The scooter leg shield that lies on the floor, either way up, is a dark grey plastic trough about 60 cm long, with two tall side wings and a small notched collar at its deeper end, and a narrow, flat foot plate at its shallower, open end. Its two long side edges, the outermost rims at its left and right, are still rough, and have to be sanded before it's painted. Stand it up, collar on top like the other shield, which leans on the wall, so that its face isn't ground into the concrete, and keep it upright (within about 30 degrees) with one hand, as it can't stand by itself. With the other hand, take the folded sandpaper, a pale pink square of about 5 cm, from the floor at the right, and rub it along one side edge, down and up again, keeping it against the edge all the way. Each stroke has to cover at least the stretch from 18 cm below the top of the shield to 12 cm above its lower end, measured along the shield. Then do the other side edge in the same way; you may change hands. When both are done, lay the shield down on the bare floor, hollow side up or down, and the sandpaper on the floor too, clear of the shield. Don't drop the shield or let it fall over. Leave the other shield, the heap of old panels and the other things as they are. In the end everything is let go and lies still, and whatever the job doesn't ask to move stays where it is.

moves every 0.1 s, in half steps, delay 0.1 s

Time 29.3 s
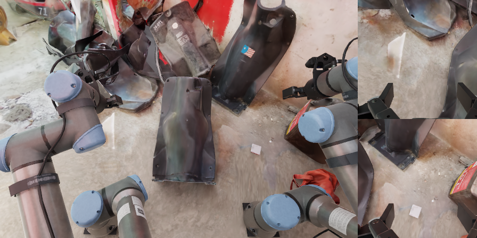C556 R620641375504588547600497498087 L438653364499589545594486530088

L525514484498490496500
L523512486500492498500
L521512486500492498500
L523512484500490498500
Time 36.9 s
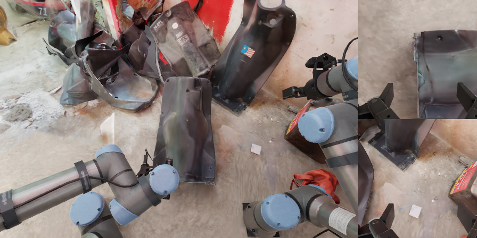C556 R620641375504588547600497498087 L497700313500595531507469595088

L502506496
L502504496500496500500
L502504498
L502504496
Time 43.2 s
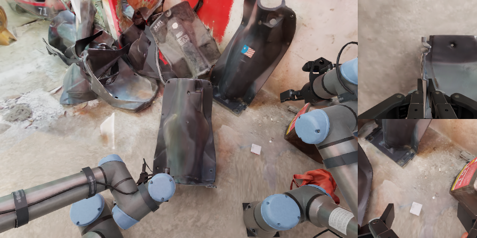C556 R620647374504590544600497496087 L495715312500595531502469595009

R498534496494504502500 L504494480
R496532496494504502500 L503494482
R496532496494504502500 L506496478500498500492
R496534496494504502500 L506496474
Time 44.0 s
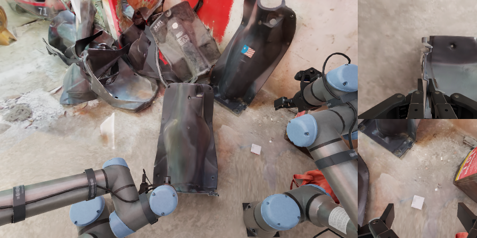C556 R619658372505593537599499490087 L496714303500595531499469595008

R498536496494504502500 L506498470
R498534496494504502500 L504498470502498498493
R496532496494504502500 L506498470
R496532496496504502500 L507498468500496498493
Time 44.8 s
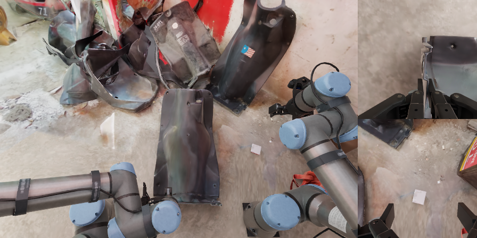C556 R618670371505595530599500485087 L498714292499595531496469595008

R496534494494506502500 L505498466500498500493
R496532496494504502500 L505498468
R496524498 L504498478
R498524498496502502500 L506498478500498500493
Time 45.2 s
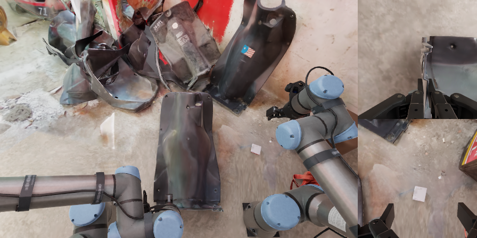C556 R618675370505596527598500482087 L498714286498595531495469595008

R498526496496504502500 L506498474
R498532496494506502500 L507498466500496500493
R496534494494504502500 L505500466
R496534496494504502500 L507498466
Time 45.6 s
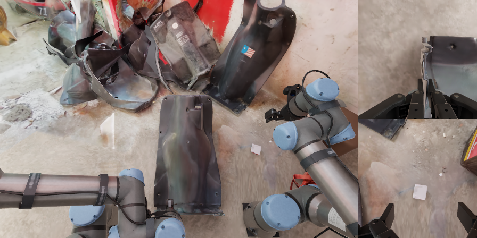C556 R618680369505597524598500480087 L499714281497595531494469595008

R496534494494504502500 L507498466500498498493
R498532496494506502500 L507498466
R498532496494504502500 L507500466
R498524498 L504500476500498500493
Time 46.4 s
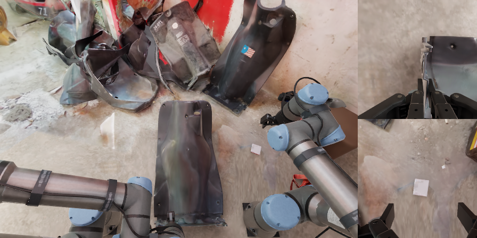C556 R617690367504598518597501475087 L501714271497595531491469595008

R496534494494504502500 L507500468
R498536496494504502500 L507500468500498500493
R498534496494504502500 L507498466
R498532496494504502500 L504498470
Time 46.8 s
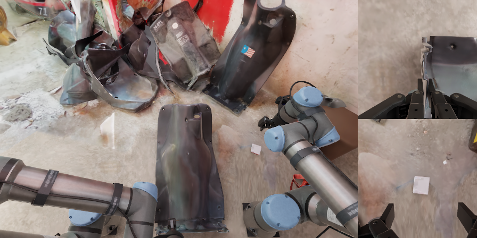C556 R616696367504599514596500473087 L502715265496595531490469595008

R496532494494504502500 L504500472500498498493
R496534494494504502500 L504500478
R496536494494506502500 L506500478
R498534496494504502500 L506500478
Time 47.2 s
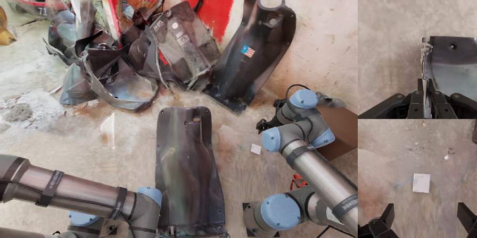C556 R616702366503599510595500470087 L502715261496595531489469594008

R498534496494504502500 L504500478
R498534494494504502500 L504500478500498500493
R496536494494506502500 L504500478
R498532494494506502500 L506500478
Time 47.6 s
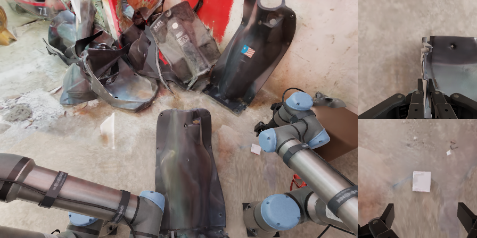C556 R615708365502600507595500468087 L503715257496595531488469594008

R498532496496504502500 L503500486500498500540
R498532496496502502500 L502498494500500500540
R498534496 L500498500500500500540
R498534496496502502500 L500498500500500500540
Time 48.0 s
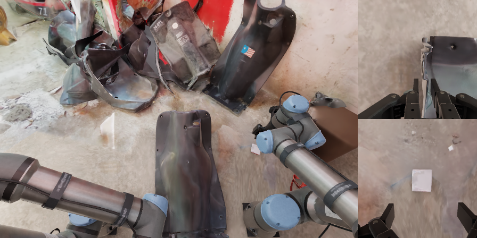C556 R615714364502600504594500465087 L503715255495595531488469594025

R498534496496504502500 L500498500500500500540
R498536496494504502500 L500498500500500500540
R498536496 L502500500500500498531
R498532496496502502500 L502500500500500498519
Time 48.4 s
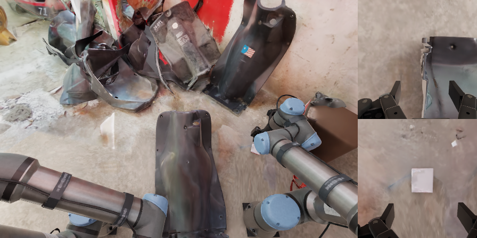C556 R615720363501600501593500464087 L503715255495595531488469594076

R498530498 L502490496500500500505
R500526498 L498482494
R500526498 L501476492
R500522498 L501480492
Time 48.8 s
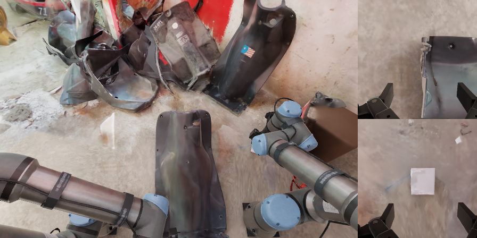C556 R615725363500600500593500463087 L503713254495595531488468594088

R500520500 L502482494
R500518500 L500482494
R500516500 L500484494
R500516498 L500486494
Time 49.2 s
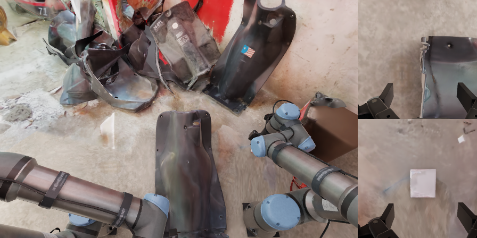C556 R615728363500600500593500463087 L503710253495595531488468594088

R500514498 L502488496
R500514498 L502488496
R500512498 L500488496
R500510498 L500490496
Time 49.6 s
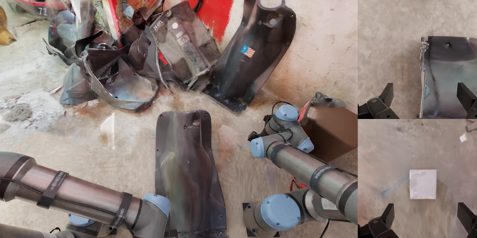C556 R615730363500600500593500463087 L504708253495595531488468594088

R500508500 L500492496
R500508500 L502492496
R500508500 L500492496
R500508498 L500494498
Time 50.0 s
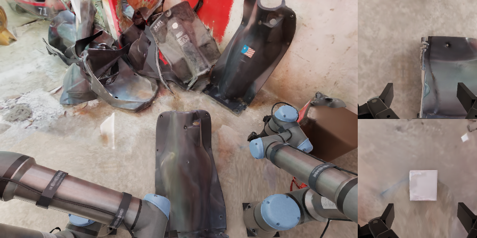C556 R615732363500600500593500463087 L504706252495595531488468594088

R500508498 L500494498
R500508498498502500500 L502494498
R500506500 L502494498
R500506500 L500494498
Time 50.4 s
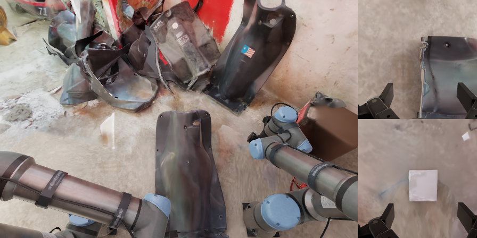C556 R615733363500600500593500463087 L504705252495595531488468594088

R500504500 L500494498
R498506500 L500494496
R500506498 L500494496
R500508500 L500494498
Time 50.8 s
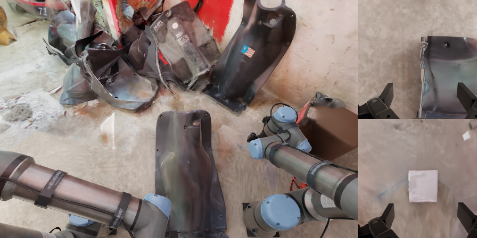C556 R615734363500600499593500462087 L504704251495595531488469594088

R500506500 L500494498
R500506500
R500502498
hold
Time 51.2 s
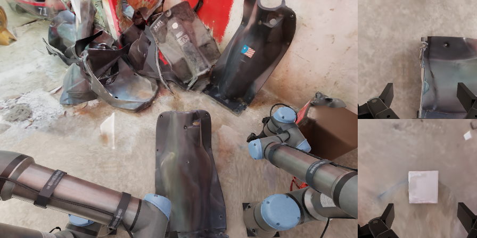C556 R615734363500600499593500462087 L504703251495595531488468594088

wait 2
L506498502
L517492509498500504500
L534484523495500512500
L551476538490500519500
L566468553488500523500
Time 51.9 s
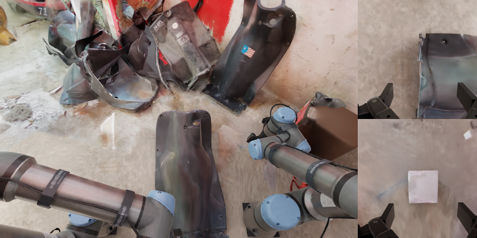C556 R615735363500600499593500462087 L508701253492595529489470595088

L579462571484500527500
L587456591478500528500
L591454612472500530500
L590450634466498527500
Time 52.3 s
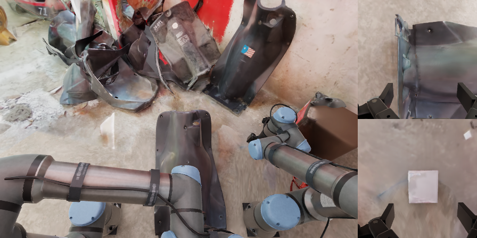C556 R615735363500600499593500462087 L522694267476595518494480598088

L586448653460498525500
L576446675454496520500
L563448694449496514500
L543450708447494508500
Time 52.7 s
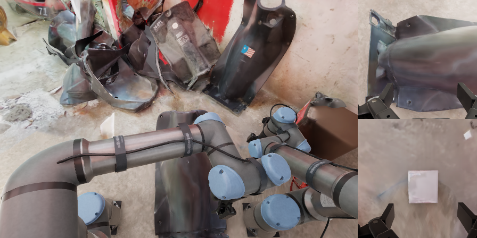C556 R615735363500600499593500462087 L537684294462592494494504600088

L525452719446492500500
L504454721446490494500
L482458721447486486500
L461462716449486480500
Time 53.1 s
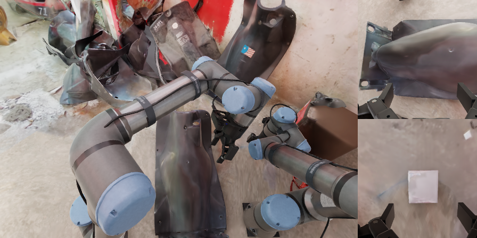C556 R615735363500600499593500462087 L541675333464585462489537592088

L443468706454484474500
L430472691460484471500
L422476670466482469500
L420480648474484470500
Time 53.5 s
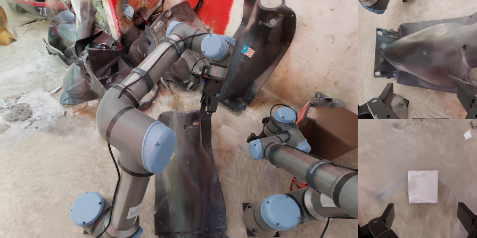C556 R615735363500600499593500462087 L531668369482575437489562577088

L424486624478486474500
L432490599484488477500
L446494572487490483500
L466498543493494489500
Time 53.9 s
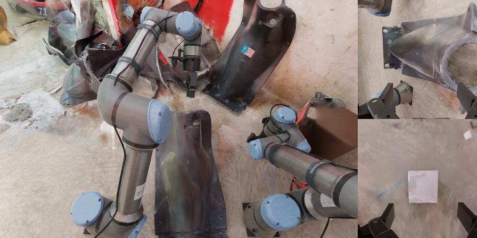C556 R615735363500600499593500462087 L518665390500568427494573568088

L484502521
L496502506
hold
hold
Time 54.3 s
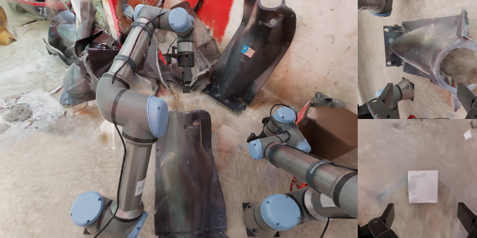C556 R615735363500600499593500462087 L515665394503566425495575566088

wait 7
R500504500500500500478 L500512498498500500460
R498506500500500500478 L498524494496500498460
R498510502500500500480 L499534492494498498460
R498510502 L497530490492498497473
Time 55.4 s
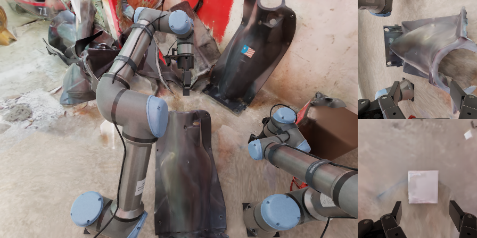C556 R615735363500600499593500462067 L515668393504565424495576565065

R500510502 L499524492494500500489
R500510500 L499524492494500500500
R500510500 L499530492494500500500
R500510500 L499534490492500499500
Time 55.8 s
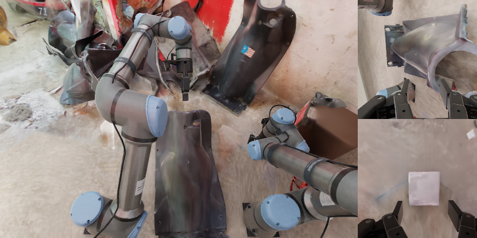C556 R614737363500600499593500462066 L514672392505562422495579562046

R500510502 L499532490492500499500
R500510502 L499530492492500499500
R500510500 L499526486
R500508500 L499522484
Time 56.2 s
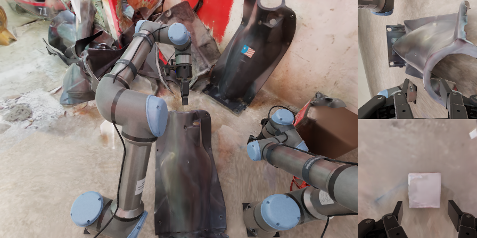C556 R614738363500600499593500462066 L514678390505558419495581558046

R500508500 L502518480
R500508500 L504514480
R500508500 L504512480500500500500
R500506500 L501510482
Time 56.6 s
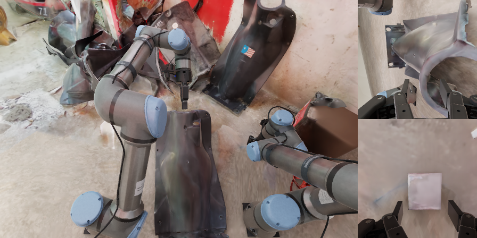C556 R614740363500600499593500462066 L514682387505557418496582557046

R500504500 L501506486
R500504500 L501506486
R500506500 L503506486
R500506500 L503506486
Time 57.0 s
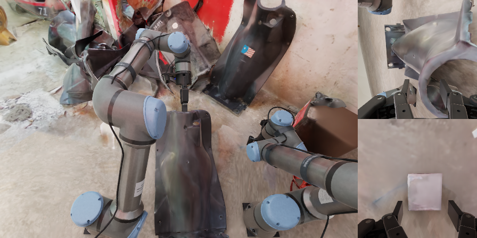C556 R614740363500600499593500462066 L514684385505557418496582557046

R500504500 L503504488
R500504500 L503502488
L503502488
R500504500 L503502490
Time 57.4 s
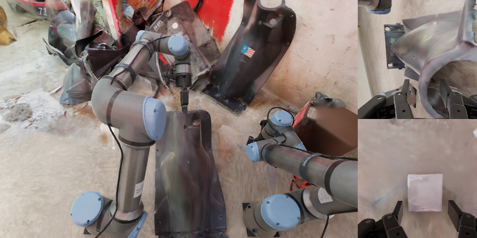C556 R614741363500600499593500462066 L514685383505557418496582557046

L501502490
R500504500 L501502492
L503502492
L503500492
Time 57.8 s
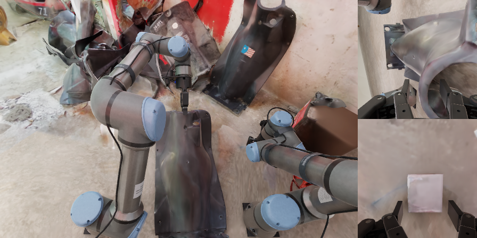C556 R614741363500600499593500462066 L514686382505557418496582557046

L503500492
R500502500 L501500492
L502500494
R500502500 L503500492
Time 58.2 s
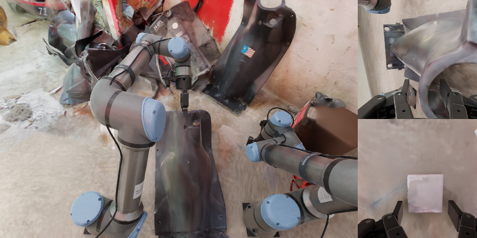C556 R614742363500600499593500462066 L514686381505557418496582557046

R500502500 L503500492
L501500492
R500502500 L501500492
R500502500 L503500492
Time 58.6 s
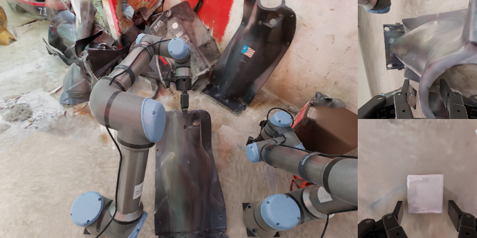C556 R614742363500600499593500462066 L514687380505557418496582557046

L503500492
L502500496
hold
hold
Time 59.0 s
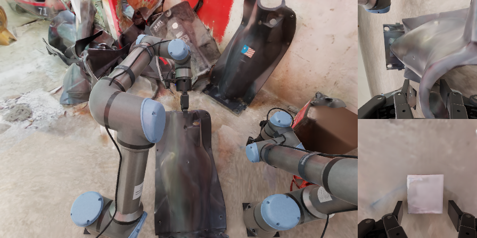C556 R614742363500600499593500462066 L514687380505557418496582557046

hold
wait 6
R500500500500502500472 L500500498498500500460
R500500500500502500472 L500500500498500500460
R500500500500500500473 L500500500498500500460
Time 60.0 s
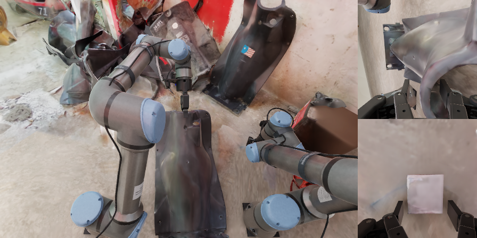C556 R614742363500600499592500462057 L515687379505557418496582557038

R500500500500500500489 L500502502500500498471
R500500500500500500489 L500502500500500500484
R500500500500500500489 L500500500500500500484
L498498500500500500484
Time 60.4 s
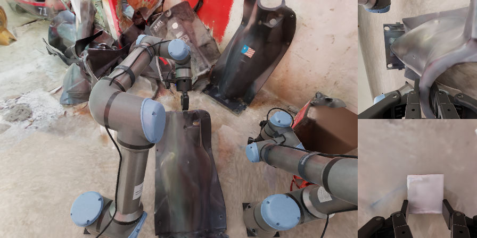C556 R614742363500600499592500461049 L515687379505557418496582557017

hold
hold
hold
hold
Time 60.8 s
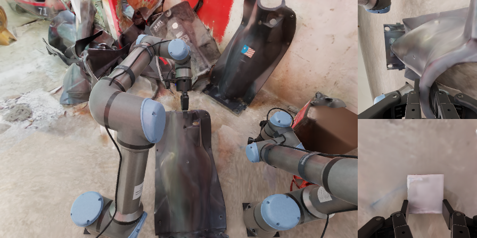C556 R614742363500600499592500462049 L515687379505557418496582557017

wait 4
R498488500 L500490500
R498476500 L500480500
R498466502 L500472500
R500464504 L500470500
R500464504 L500472500
